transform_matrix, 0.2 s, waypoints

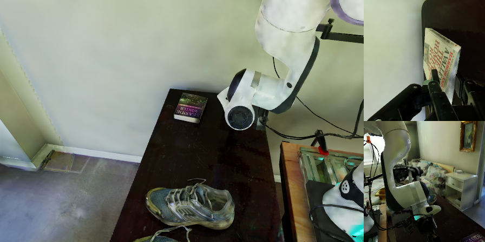R 345 -373 82, 0 -86 -51, -1 51 -86, 25. Camera 389 380 642, 19 -71 -67, -97 -25 0
matrix: -1.000 -0.010 0.003 0.345 -0.007 0.512 -0.859 -0.373 0.007 -0.859 -0.512 0.082; gripper: 0.025

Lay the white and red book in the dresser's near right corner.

matrix: -1.000 -0.010 0.005 0.344 -0.009 0.497 -0.868 -0.365 0.006 -0.868 -0.497 0.062; gripper: 0.037
